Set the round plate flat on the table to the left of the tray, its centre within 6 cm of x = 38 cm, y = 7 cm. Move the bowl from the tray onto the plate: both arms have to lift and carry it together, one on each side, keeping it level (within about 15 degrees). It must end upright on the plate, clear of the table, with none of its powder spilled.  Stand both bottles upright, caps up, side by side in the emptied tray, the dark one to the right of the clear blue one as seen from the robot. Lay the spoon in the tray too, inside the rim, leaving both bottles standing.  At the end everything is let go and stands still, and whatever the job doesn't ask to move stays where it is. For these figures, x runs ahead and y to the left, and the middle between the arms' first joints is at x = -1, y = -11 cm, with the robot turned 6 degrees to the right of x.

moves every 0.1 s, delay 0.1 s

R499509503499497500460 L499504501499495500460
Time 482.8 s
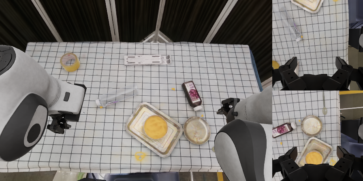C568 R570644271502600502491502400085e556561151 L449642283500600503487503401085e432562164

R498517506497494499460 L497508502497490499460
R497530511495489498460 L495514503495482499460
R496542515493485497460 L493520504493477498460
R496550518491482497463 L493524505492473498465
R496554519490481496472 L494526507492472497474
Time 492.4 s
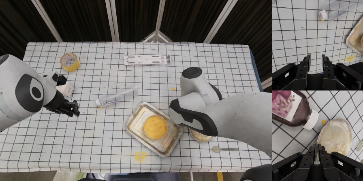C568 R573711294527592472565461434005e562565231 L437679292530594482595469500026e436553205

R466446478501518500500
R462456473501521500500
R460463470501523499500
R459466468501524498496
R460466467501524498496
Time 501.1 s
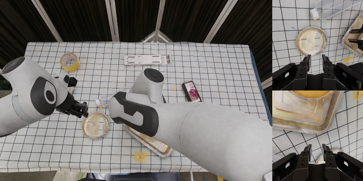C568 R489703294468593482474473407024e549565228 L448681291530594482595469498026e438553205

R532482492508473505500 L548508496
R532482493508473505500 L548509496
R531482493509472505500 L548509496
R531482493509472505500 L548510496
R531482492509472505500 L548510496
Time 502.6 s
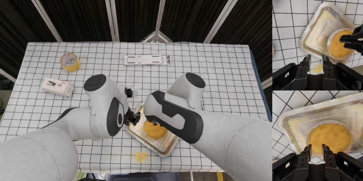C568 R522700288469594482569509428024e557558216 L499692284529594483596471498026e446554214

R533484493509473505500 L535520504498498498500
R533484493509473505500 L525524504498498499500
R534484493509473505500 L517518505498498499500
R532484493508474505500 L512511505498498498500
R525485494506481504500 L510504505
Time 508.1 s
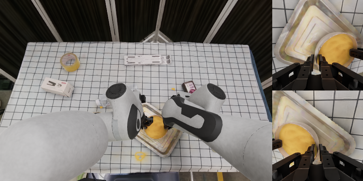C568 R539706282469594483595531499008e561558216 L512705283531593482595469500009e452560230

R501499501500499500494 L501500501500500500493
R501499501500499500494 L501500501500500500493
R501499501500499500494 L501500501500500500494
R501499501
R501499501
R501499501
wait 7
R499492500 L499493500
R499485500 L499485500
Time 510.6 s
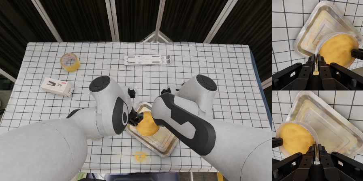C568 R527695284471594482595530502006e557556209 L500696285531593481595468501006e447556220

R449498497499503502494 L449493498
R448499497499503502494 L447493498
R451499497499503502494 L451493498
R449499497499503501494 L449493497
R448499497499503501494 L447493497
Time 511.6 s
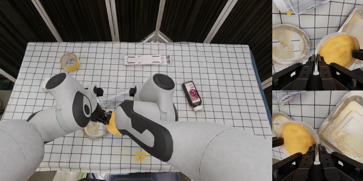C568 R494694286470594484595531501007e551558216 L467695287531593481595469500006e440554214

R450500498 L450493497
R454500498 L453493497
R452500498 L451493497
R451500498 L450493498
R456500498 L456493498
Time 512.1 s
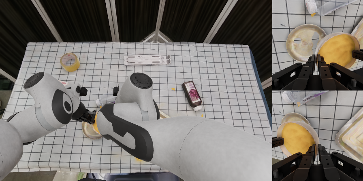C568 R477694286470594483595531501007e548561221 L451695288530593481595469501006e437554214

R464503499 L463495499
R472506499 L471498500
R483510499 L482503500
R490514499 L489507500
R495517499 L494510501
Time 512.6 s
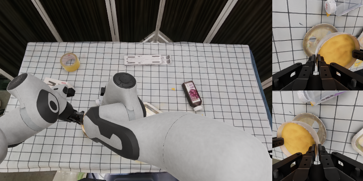C568 R467695286470594483595531502007e545564226 L440696287530594482595470502006e435554215

R496519500 L495512501
R497519500 L496512501
R498519501 L497512502
R499514501 L498508502
R500513501 L499506502
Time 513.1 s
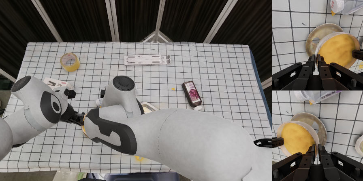C568 R465701286469593482595531501007e544567230 L439702287529594481595470501006e434555220

R501512502 L500505503
R501511502 L500504503
R501511502 L500505503
R501512501 L500506502
R501511501 L500504502
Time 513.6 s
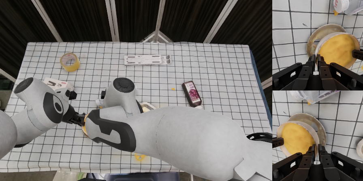C568 R465704286469593482595531501007e543568232 L439705287529594481595470501006e434556224

R501509501 L500503502
R501506502 L500500502
R501506502 L500500502
R501506502 L500500502
R501506501 L500500502
R501506501 L500500502
R501506501 L500500502
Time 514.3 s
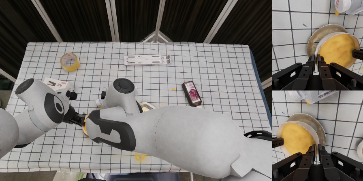C568 R465705286469594482595531501007e543569233 L439706287530594481595470501006e434556225

R501506500
R500505500
R500505500
R500505500
R500505500
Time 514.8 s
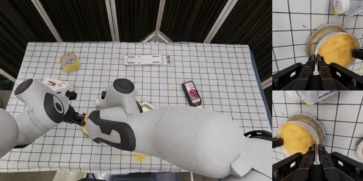C568 R465705286470594483595531500007e543569233 L439706288530593482595469500006e434556225

R500505500
R500505500
R500505499500501500514 L500500500500500500514
R500505499500501500513 L500499500500500500514
R500504499500501500513 L500499500500500500513
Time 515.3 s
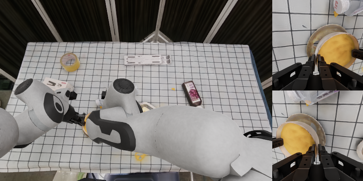C568 R465706286470594483595531500011e543569233 L439706288531593482595469500011e434556225

R500500499 L499498498
R500487500 L500489497
R500477500 L500481497
R503459501 L501463499500501501500
R507443501 L503446500500503501500
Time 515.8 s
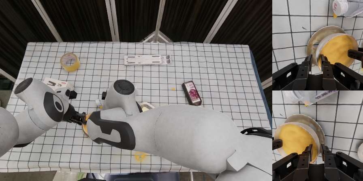C568 R465707287469594483595531500020e543569234 L439705289531593482595468499020e434556224

R519448502500499499500 L507450505503508502500
R530458504501499499500 L511460510505512503500
R541475505502499498500 L517477513507517504500
R549489504502498498500 L524491516508522504500
R553496504502496497540 L526498519508525504540
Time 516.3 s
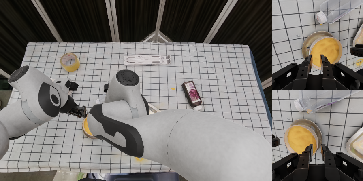C568 R472694291471595487596529501020e546564226 L443693295529595485594469484020e436554216

R554498505502496497540 L525502523509526504540
R554497506503496497540 L523505526510527504540
R553496507504495497540 L522506528510527504540
R553496507504495497540 L522507529510527504540
R553496508505495497536 L522506530510526504534
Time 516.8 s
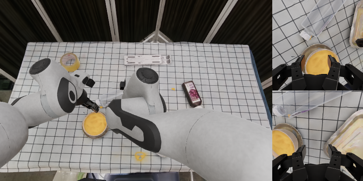C568 R489696295475596489597526504053e550562223 L453693304523597489583475451056e438555221

R553496508505496497527 L523505530511526504525
R553496509505496497519 L523505530511526503515
R552496509505496496510 L523505530511527503506
R552497509506495496500 L523504530511527504500
R551497509506495497500 L521508527511526504500
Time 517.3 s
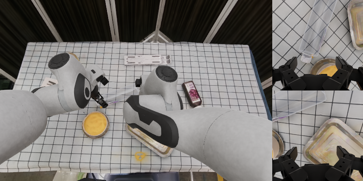C568 R507698301479598493597522508085e554561222 L462695314519598497563485424085e440558229

R551497508505495497500 L519512524511526504500
R552497508505496497500 L513514516509522503500
R552497509505496497500 L508515510507518503500
R551497509505496497500 L504514505506514502500
R551497508505496497500 L502508503504510502500
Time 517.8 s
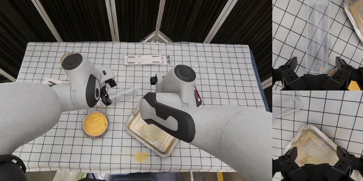C568 R525700306483599499598517512085e557560222 L468701321517599503539496408085e441561236

R551497509505495497500 L502502502503506502500
R549497508505495497500 L501498501502503501500
R550498509505496497500 L501495501
R549499509505496497500 L501495501
R549500509504496497500 L501495501
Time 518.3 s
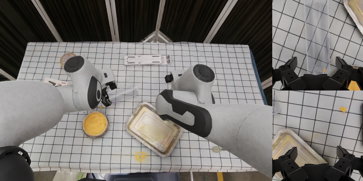C568 R543700311487599504598512516085e561561222 L468703321517599504534498406085e441562238

R549501510504496497500 L501495500
R549503511504496497500 L500496499
R548503513504496497500 L499496499
R548504514504495498500 L499496498
R546503515504495498500 L499497498
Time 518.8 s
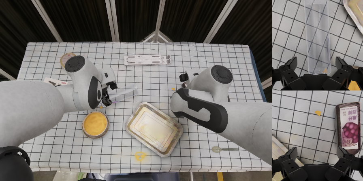C568 R560701314491599509598507519085e565561224 L468703322516599505532499405085e441562238

R543502515504496498500 L500498497
R534502513503497498500 L500499497
R527504511503497499500 L500500496
R522505510502497499500 L500500496
R520506508502497499500 L500500496
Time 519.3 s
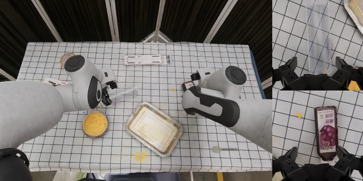C568 R574703318494599514598503522085e569563226 L468702322516599505533500406085e441561237

R519505507502497499500 L500500497
R514503506501497500500
R511504505
R509504504501498500500
R508506504
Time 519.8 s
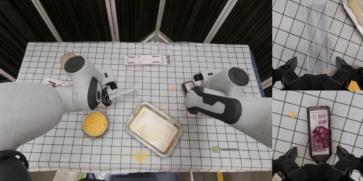C568 R578706320495599515597502523085e571565229 L468702321516599505533500406085e441561237

R508507503502498499500
R508508503502498499500
R507505502
R506502501
R505499501
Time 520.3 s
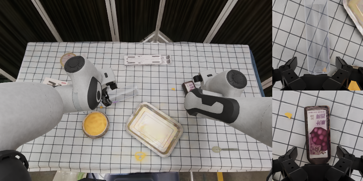C568 R579709320496599517597500524085e572566231 L468702321516599505533500406085e441561237

R505497501
R505497501
R505497501
R504497500
R502498500
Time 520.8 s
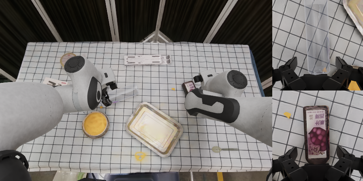C568 R580709321496598517597500525085e572566231 L468702321516599505533500406085e441561237

R500498499
R498498499
R498498499
R498498499
R498498499
R498499499
R499499499
hold
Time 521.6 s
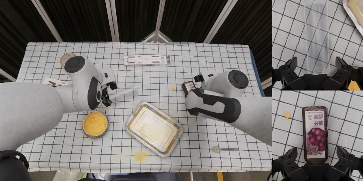C568 R580709321496598517597500525085e572566231 L468702321516599505533499406085e441561237

hold
hold
hold
hold
hold
R499506500 L501501500500499500500
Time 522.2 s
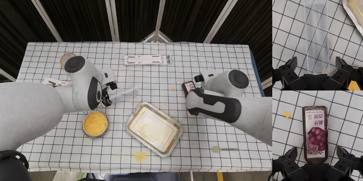C568 R580708321496598517597500525085e573566231 L468702321516599505533499406085e441561237

R498513501 L502502500500498500500
R498522502500499500500 L503505499500497500500
R497530503 L504507499500496500500
R497530505 L505514499500497500500
R498527508 L505521500501497501500
R499519509 L503521501
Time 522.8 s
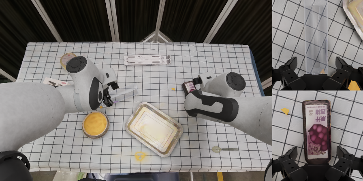C568 R579714319495599515597501525085e573568233 L470702321516599505536498407085e442561237

R499513510 L502523502
R500509510 L501522503
R500507509 L500520504
R500507509 L500519505
R500507508 L500518505
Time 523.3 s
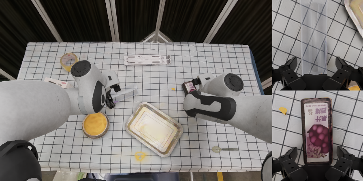C568 R579716320494599515597502525085e574570236 L471708320515599504537498407085e442563241

R500507506 L500515506
R501506504 L500514506
R502504502 L500515507
R502501501 L500513507
L500511507
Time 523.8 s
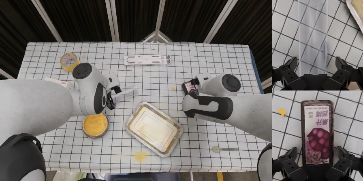C568 R579718321495598517596500527085e574571238 L471711320515599504537498407085e443565243

R500498500 L500509508
R500498499 L500508508
R499498499 L500507507
R499498499499501500460 L500505504501500500460
R499498499499501500460 L500503502500500500460
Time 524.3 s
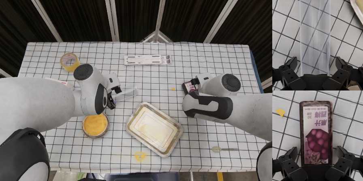C568 R579718322495598517596500527083e574572238 L471713321515599506538500407083e443566245

R500498499499500500460 L500501501500500500460
R500498498499500500460 L500499500500500500460
R500499498499500500460 L500498500500500500460
R500499498499500500460 L500499499500500500460
R500499498499500500460 L500499498500500500460
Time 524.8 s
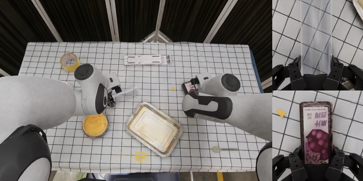C568 R579718322496598517596500526058e574572238 L471714322515599506538500407060e443567246

R500499498499500501460 L500499498500500500460
R500499498
R500499498
R500499498
hold
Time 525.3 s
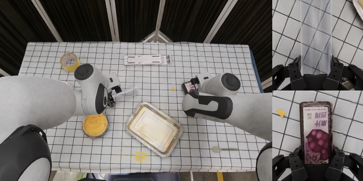C568 R579718322495599516596500526058e574572238 L471714322515599506538500407060e443567246

hold
hold
hold
hold
hold
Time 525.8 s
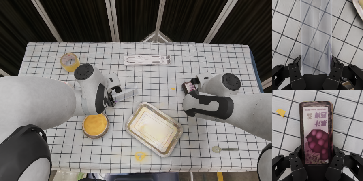C568 R579718322495599516597501526058e574571238 L471714322515599506538500407060e443567246

hold
L500499498
hold
hold
hold
hold
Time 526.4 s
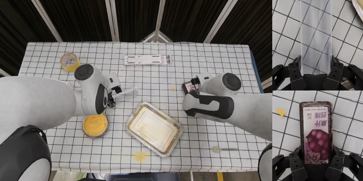C568 R579718322495599516597501526058e575571238 L471714321515599506537500407060e443567246

hold
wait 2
R500493500 L500492502
R500486501 L500485502
R498470500499501500490 L501470500498499500490
R497456499498502501490 L501458497496498501490
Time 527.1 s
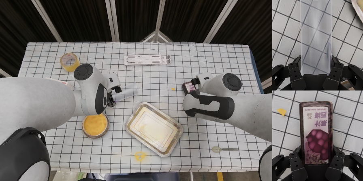C568 R579717321495599516596501526058e574570236 L471712322515599507538501407060e443566244

R492453493492506503490 L503455493491494504490
R488455488488509504490 L505456491487491506490
R484461484483513506490 L507461490483488508490
R481466485481515507490 L509466492480487509490
R480469487479516507490 L509470493479486511490
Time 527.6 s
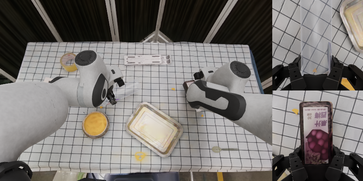C568 R575703316490599503598509519058e571564227 L474697318510599495547491412060e444560234

R480470489479517507490 L508472495479485511490
R480471489478517507490 L508472496478485511490
R480471490478518507490 L508473497478485511490
R479472489478518507490 L508474498478485512490
R479474489477517507490 L509476500478485512490
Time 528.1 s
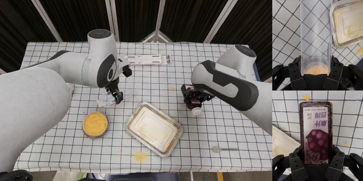C568 R567692308477595479597523497058e570562224 L478685312501596471564477427060e445560234

R477481487477517507490 L509478500477485512490
R476487487477517507490 L510478500477485511490
R476495486476517507490 L512482499477485511490
R475500485475517507490 L516485497477485510490
R475502484475517507490 L522491494476484510490
